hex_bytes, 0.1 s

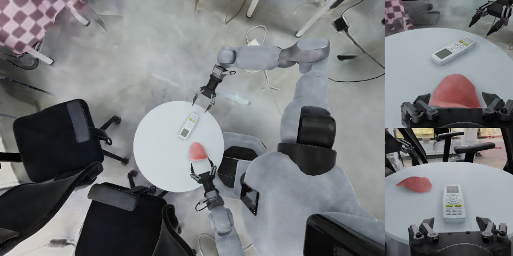R 34 971 179, -47 41 -78, -86 0 51, 75. L 38 955 -98, -26 61 75, 94 0 33, 90. Camera 1010, 0 100 8, 100 0 0

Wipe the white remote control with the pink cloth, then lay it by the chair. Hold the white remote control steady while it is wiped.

7F88038907FC7F780039581B7FD8A7800800800000
